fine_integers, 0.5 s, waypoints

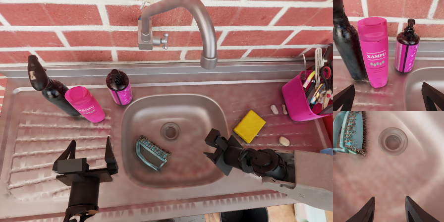R 401 -130 46, 33 37 -87, 75 -66 0, 36. L 433 216 180, 95 -1 -30, -1 -100 1, 82. Camera 349 82 662, 30 -13 -94, -10 -99 10
40078,-13009,4633,-25937,-11715,-6986,3589,43261,21619,18033,25174,23,18544,8247

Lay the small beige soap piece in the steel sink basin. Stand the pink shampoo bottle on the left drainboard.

39622,-21588,5403,-25855,-11911,-6870,4102,48062,21990,16813,26927,3201,18311,8383
